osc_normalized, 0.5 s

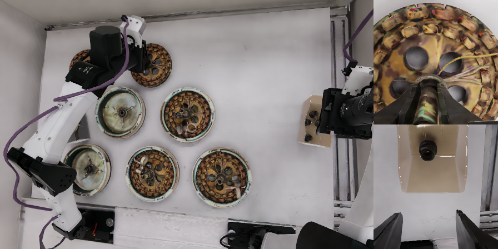R 327 -455 128, 2 0 -100, -15 -99 -1, 45. L 571 71 77, 62 -25 -74, -37 -93 0, 13. Camera 292 -197 698, 9 19 -98, 2 -98 -19

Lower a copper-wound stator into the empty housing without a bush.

[0.000, 0.000, 0.000, 0.000, 0.000, 0.000, -0.02, -0.076, 0.024, -0.057, 0.044, 0.107, 0.015, 1.00]
